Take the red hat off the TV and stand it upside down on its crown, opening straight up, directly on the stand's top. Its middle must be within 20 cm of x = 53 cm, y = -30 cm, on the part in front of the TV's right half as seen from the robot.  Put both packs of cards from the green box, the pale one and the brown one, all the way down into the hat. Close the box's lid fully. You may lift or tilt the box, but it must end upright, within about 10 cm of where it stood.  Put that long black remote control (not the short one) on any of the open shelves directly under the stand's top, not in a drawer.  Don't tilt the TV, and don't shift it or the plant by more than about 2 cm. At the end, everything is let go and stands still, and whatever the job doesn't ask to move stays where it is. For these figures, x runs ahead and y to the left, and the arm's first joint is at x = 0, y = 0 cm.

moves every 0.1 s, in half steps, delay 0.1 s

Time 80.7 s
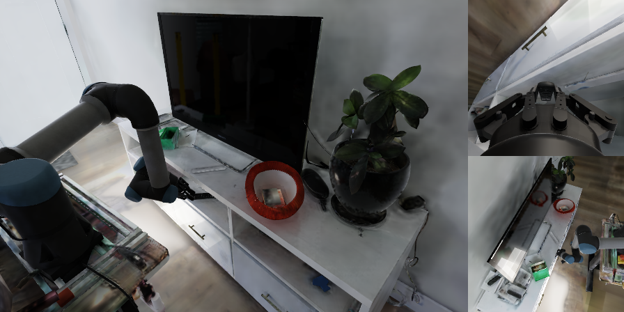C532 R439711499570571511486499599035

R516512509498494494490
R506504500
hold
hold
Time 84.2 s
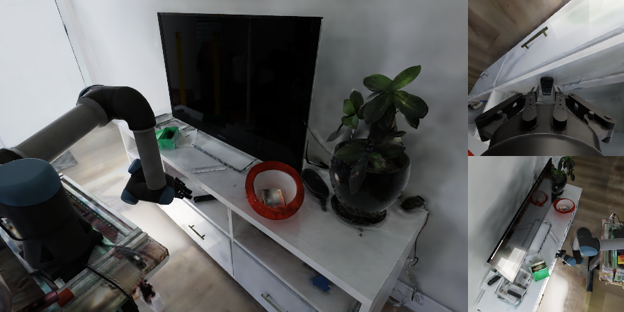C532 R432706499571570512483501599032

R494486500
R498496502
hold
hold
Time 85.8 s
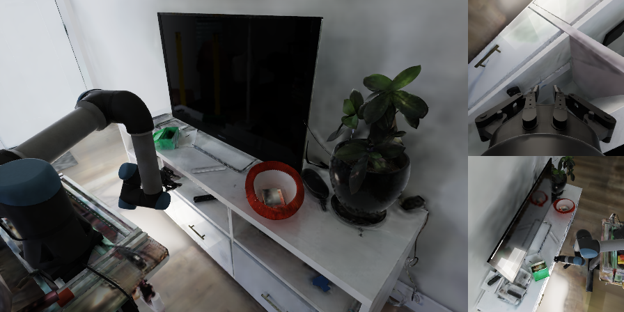C532 R414697518553559561472444578032

R417442535554472512500
R423444523546474510500
R432450512538478507500
R446462504528482505500
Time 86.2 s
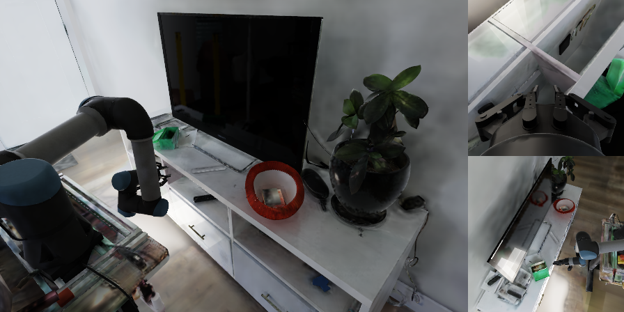C532 R400686524538539584465422552032

R464478499518488503500
R484494499508494502500
R494504498
R498506498
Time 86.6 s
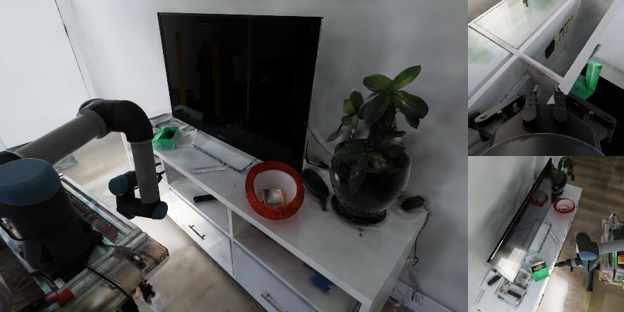C532 R396683524533533589464418544032

R500506496
R500506496
R500506498
R500504498
hold
R481474525512490502500
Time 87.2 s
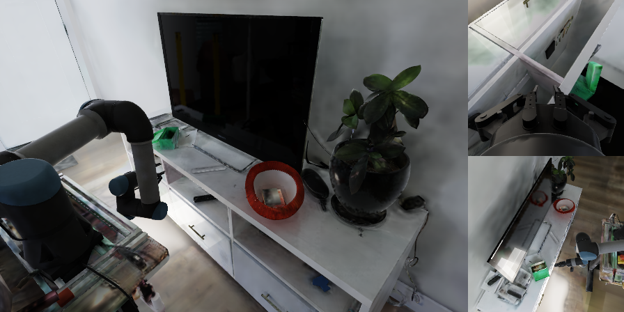C532 R396683524533533589464418544032

R437412580540470503500
R396354615566452504500
R397354599562454502500
R442416548534474501500
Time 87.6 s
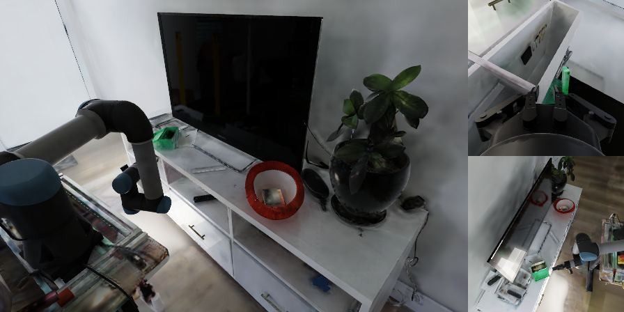C532 R382664539510504599460409508032

R482472513510492500500
R500494504
R500494502
R500496502
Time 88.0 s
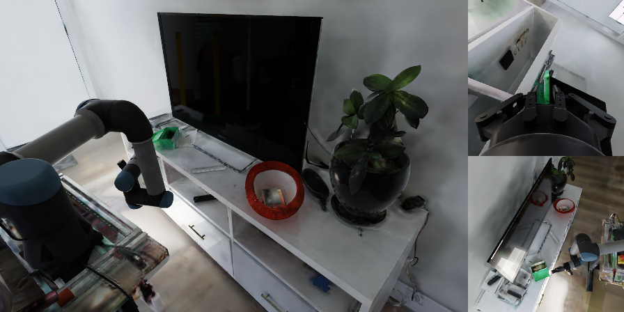C532 R379661541507500600460408503032

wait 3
R502498514
R501498526
R503498534
R501500532
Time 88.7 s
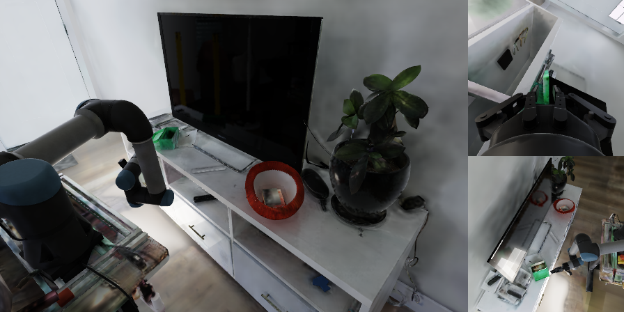C532 R380661544507500600460408503032

R503500532
R501502534
R501504528
R499506516498500500468
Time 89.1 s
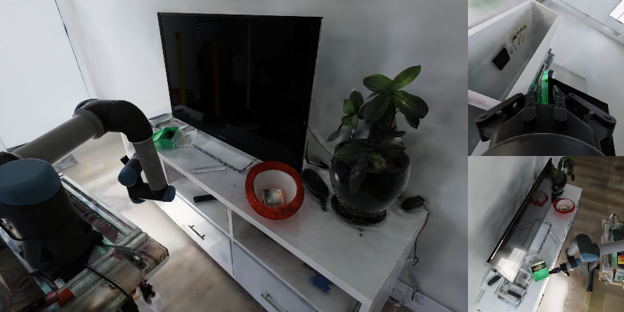C532 R380660550507500600460408503032

R500506504498500500468
R500506500500500500469
R500502500500500500483
R500504498500500500486
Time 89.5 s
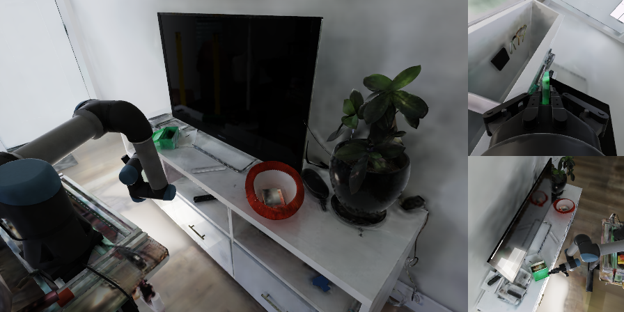C532 R380661551507500600460409502014

R500504498498500500486
R500502500500500500486
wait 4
R496496500501500516490
R492488500501500534490
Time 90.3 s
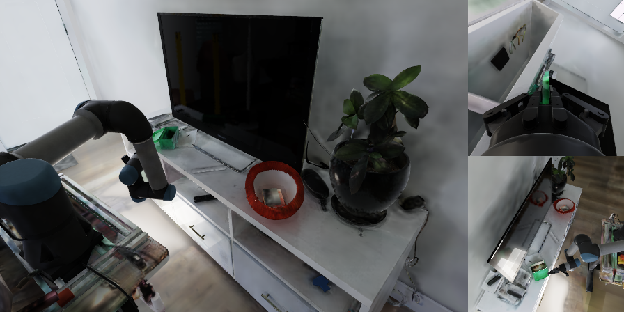C532 R380660551507500600461408502014

R490480500502500548490
R492478500502500548490
R494478500502500546490
R494478500502500546490
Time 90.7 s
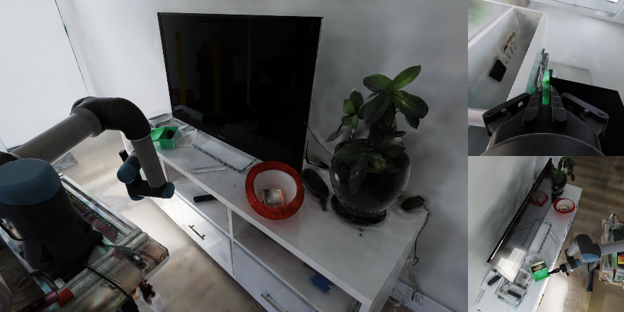C532 R379657551507500600489401501014

R496476500502500548490
R498476500502500548490
R500476500502500548490
R502476500502500548490
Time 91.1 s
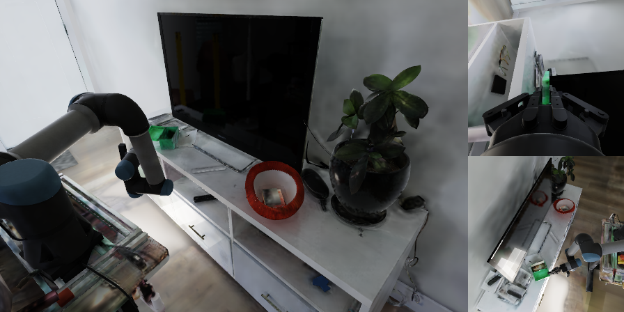C532 R378653551507500600519402499014

R504476502502500548490
R506476500502500548490
R508478500502500546490
R510478500504500546490
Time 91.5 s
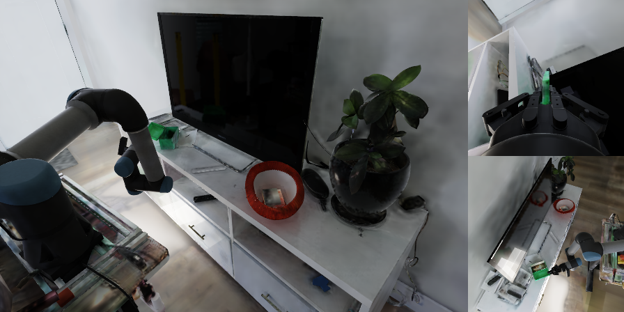C532 R379649551507500600547412497014

R512478500502500546490
R512478500502500548490
R514480498502500548490
R516482501504500548490
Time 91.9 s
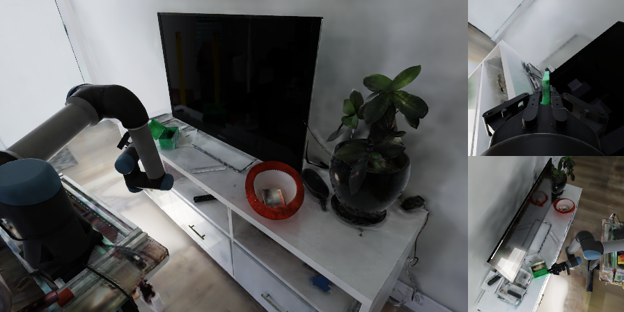C532 R381645551507500600573432495014

R518482499502500548490
R518484499502500548490
R520486499502500548490
R522486501502500548490
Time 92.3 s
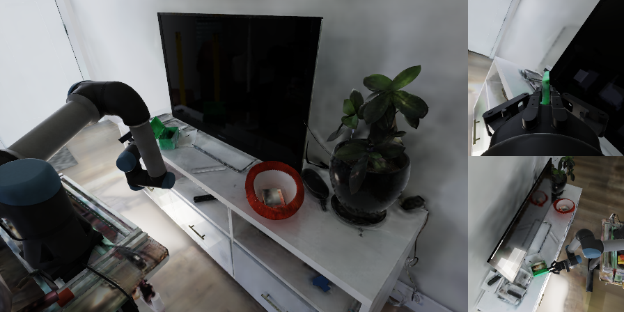C532 R383642550507500600588453494014

R522488499502500548490
R522490499502500546490
R522492499502502546490
R524494499502500546490
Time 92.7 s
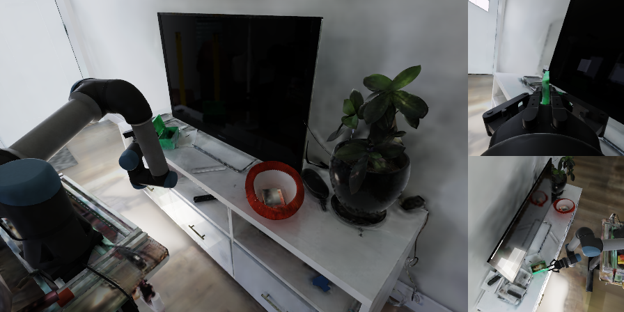C532 R387640550507499600598480493014

R524496499502500548490
R526496499502500548490
R526498499500500548490
R526500499500500548490
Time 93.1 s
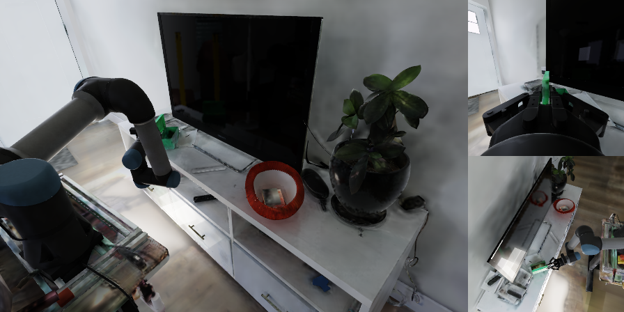C532 R391639550507500600599510493014

R524502499502500548490
R524502499502500548490
R524504499502500546490
R524506499502500546490
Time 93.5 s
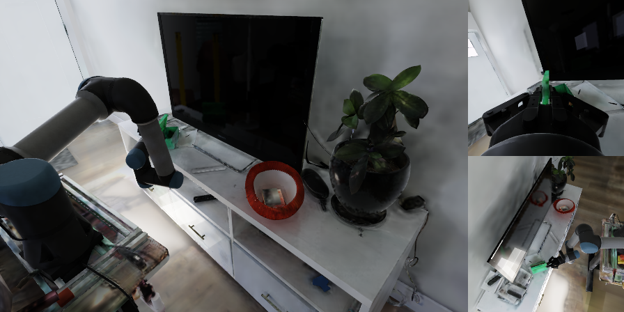C532 R395640550507500600592539494014

R524508499504500546490
R524510499504500548490
R522512499504500548490
R520514499502500548490
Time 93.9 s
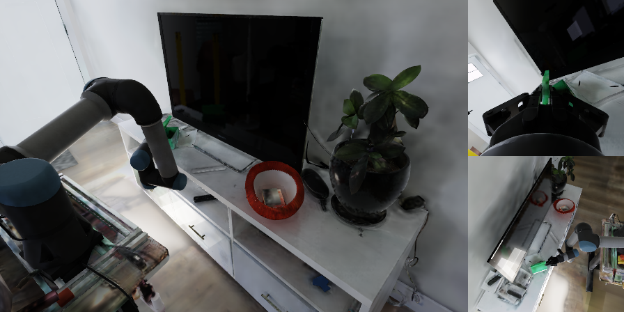C532 R399642550507500600576564495014

R520516499502500546490
R520518499502500546490
R512512498503500530514
R506506500502500514514
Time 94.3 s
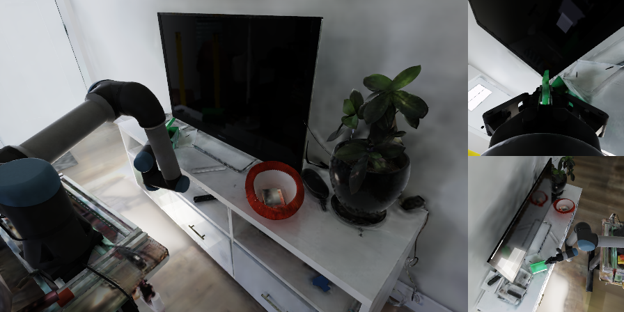C532 R401644549507500600556583496014

R502502500500500500514
R502502500500500500507
hold
hold
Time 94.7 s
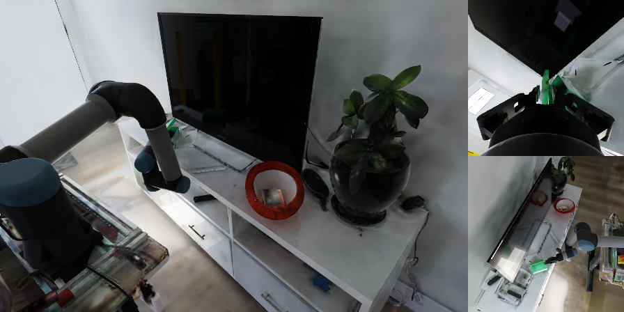C532 R401644549507500600555583496028

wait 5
R506494492486510500500
R511490482472520501500
R507488476460526503500
R499490476462526503500
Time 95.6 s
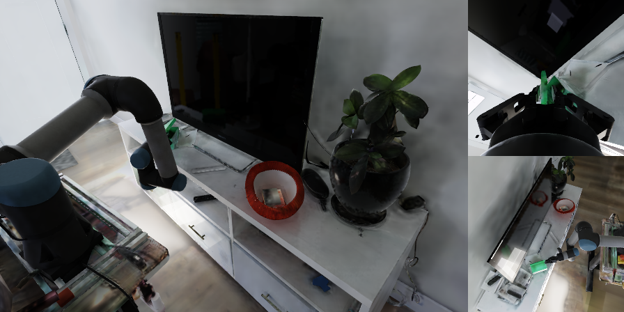C532 R403644547516514598554582480028

R495492482462526503511
R494490486464526501511
R500496500462526503521
R504502510462526503511
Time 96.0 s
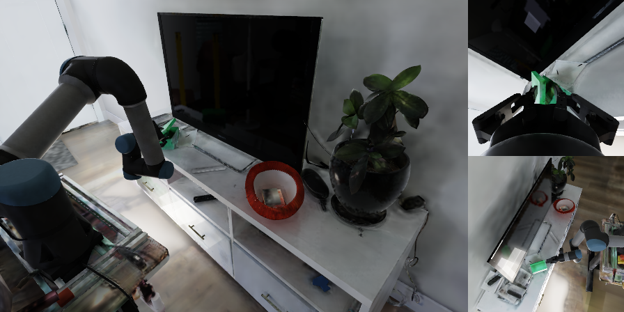C532 R403644544531537588547574452039

R510510510476516507510
R512514504492506512500
R516520501504500514500
R516524501501500516500
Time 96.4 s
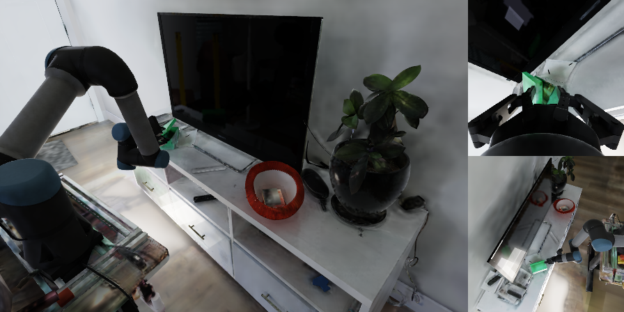C532 R405647545534548581539572442049

R516526499502500514500
R516526499501500516500
R512522498502500510500
R504520500501500522500
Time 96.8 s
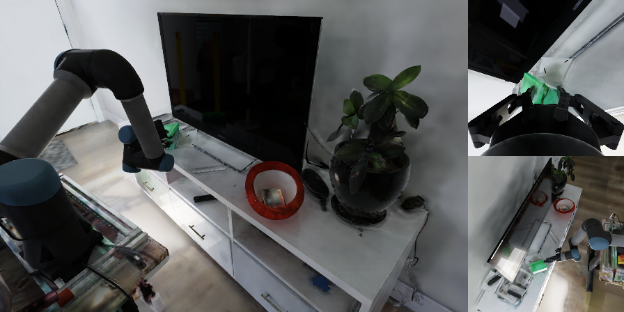C532 R408652545530550582532575443049

R498520500501500534500
R496504492501500532535
R498486486500500514535
R499474478498500502534
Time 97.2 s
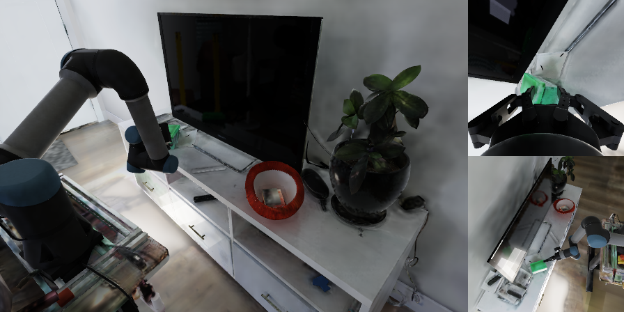C532 R408653544521553582521580443062

R499472482500502500523
R499468480500500500512
R499468482
R499466482
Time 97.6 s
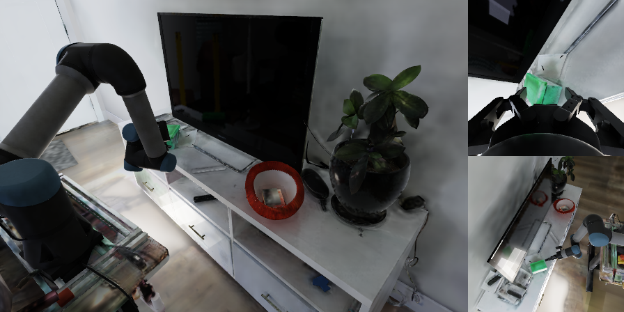C532 R407648541522553582521579443085

R499466484
R500476488
R500484494
R500494500
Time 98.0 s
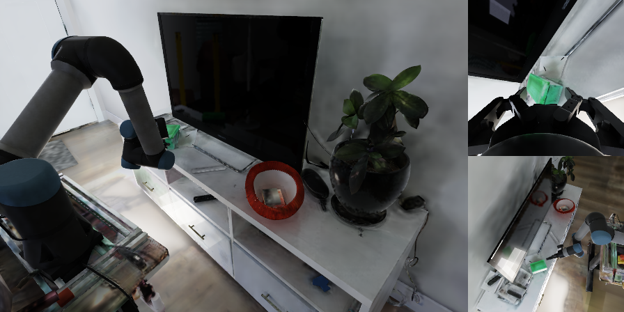C532 R407645539522553582521579443085

R498494500
R498496500
R498496500
hold
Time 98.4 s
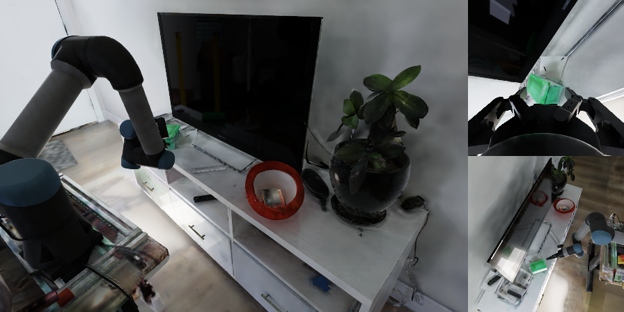C532 R407644539522553582521580443085

hold
hold
hold
hold
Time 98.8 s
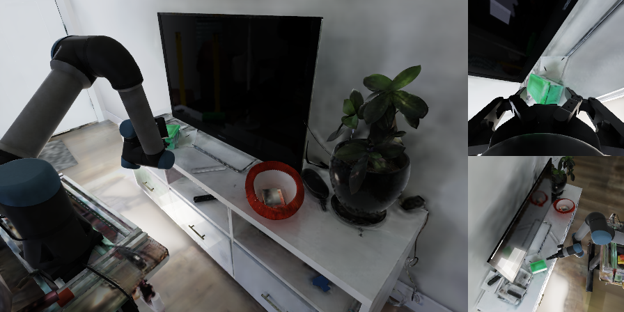C532 R407644539522553582521580443085

hold
hold
hold
hold
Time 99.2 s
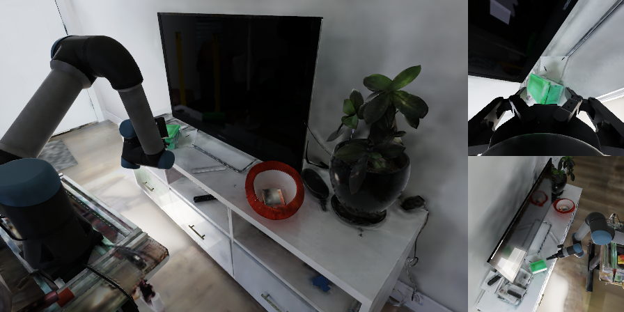C532 R407644539522553582521580443085

done
